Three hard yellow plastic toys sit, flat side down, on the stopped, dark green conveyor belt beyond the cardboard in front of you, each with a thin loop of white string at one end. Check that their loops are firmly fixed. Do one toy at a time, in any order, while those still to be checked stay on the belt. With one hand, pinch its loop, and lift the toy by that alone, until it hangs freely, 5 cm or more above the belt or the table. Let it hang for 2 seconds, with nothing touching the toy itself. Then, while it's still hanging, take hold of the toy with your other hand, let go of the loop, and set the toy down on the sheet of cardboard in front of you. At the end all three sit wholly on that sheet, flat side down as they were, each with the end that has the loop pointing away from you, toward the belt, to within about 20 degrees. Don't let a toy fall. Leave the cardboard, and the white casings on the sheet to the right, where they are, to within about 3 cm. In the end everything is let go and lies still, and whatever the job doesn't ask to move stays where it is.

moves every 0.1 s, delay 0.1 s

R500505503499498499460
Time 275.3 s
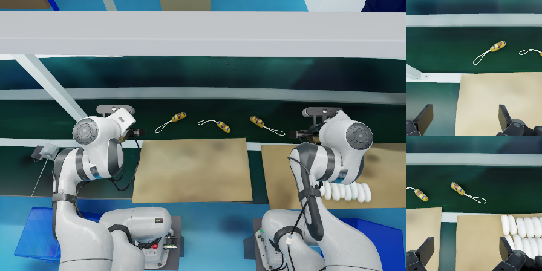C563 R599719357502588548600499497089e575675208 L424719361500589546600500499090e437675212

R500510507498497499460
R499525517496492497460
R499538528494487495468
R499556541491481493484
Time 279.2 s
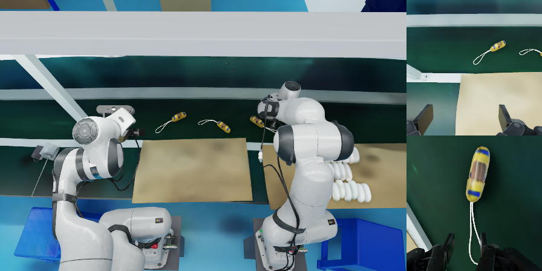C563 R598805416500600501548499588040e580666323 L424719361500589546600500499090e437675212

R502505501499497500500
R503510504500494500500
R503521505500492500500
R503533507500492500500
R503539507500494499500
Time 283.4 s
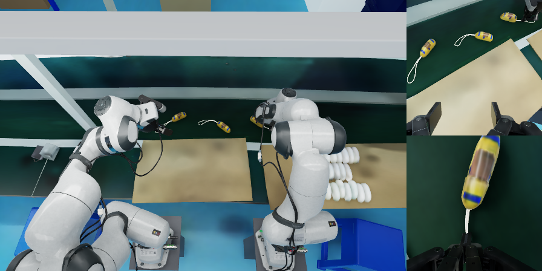C563 R598818418500600500540500592002e581673331 L460736373542588521578477442072e416657242

R503434498500497499497 L575533548503534482500
R502423496500492498497 L575533549506531481500
R500418493500487497497 L575533549509529480500
R493418491501480497497 L575534550511527480500
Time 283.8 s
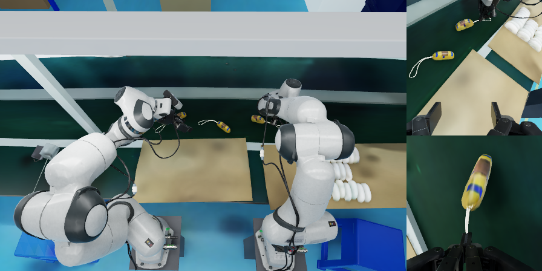C563 R597801419497600500536501593003e582666323 L484746383565576504546464419072e419649273

R486421489501476497497 L574535550513526480500
R476428488501472496497 L574537552515523481500
R469435488501470496497 L575540553516521481500
R470450490501472496497 L576544552518518480500
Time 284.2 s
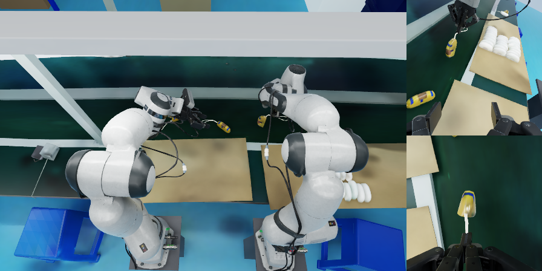C563 R590778417496600500514500599003e582657311 L507755393582556494516466407072e444651298

R474463491501475496497 L577544550518515479500
R485479493501482496497 L574541548518512478500
R494491496500487495497 L572535546518509478500
R502498498500492495497 L562526541517506480500
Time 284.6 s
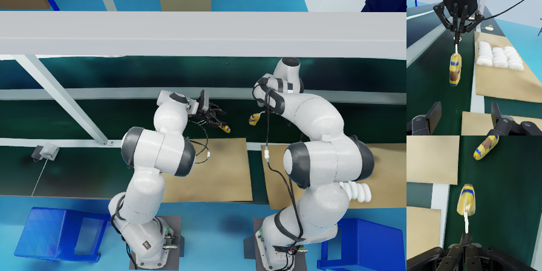C563 R580766415496600500490499600003e580654303 L531768405591539490496482402072e468667318

R506500500500496495497 L553520536515503483500
R508499501501498496497 L535510526511502488500
R508499502501499496497 L522502519507501492500
R508498502501499496497 L511495513505501495500
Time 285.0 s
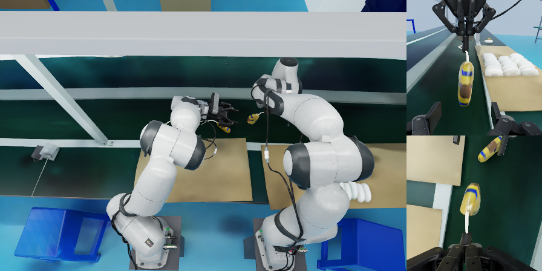C563 R579766414496600500486500599003e580653303 L546777413596527490491496400072e474681328

R508498502501499496497 L505491510503500496500
R507498502501499496497 L502490508502500496500
R505498502 L501492506502500496500
R503498502 L501493505501500496500
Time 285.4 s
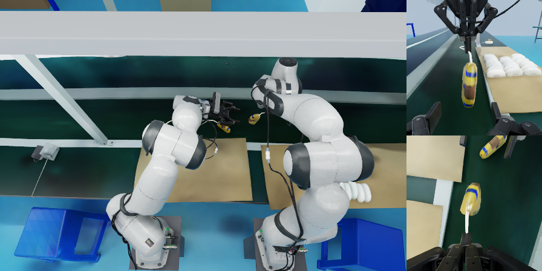C563 R580766414499600500484500599003e580653303 L548777414596526490491498400072e475683330

R501498502 L502494505501500497500
R500499502 L502496504
L501498503
L501500502
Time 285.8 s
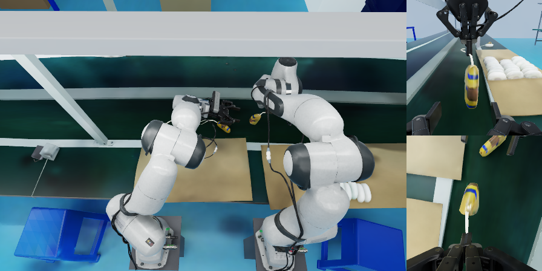C563 R581766415500600500484500599003e580653303 L548776415597524491491499400072e475683330

hold
hold
hold
hold
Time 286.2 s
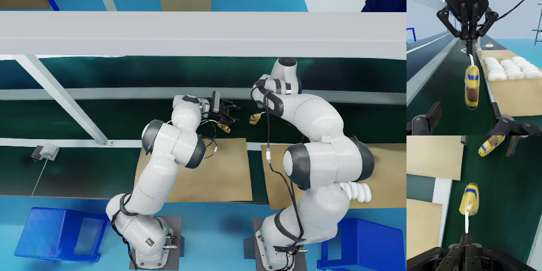C563 R580766415500600501485499599003e580653303 L548776416597523490490499400072e475683331

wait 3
L503500498501499500500
L506502497501498500500
L515506493502495500500
L523510489503493501500
L533515487504492501500
